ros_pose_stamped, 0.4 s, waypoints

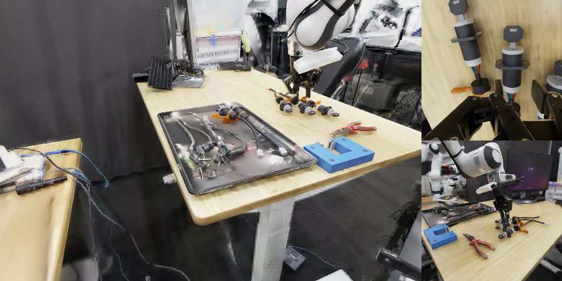R 608 -270 63, -3 -29 -96, 52 81 -26, 40. Camera 206 534 346, 66 -58 -48, -67 -74 -3
pose: {position: {x: 0.6078, y: -0.2701, z: 0.0625}, orientation: {x: 0.268, y: 0.952, z: -0.144, w: 0.025}}
gripper: {position: 0.0400}

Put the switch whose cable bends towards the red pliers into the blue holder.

pose: {position: {x: 0.6118, y: -0.2785, z: 0.0404}, orientation: {x: 0.256, y: 0.956, z: -0.141, w: 0.024}}
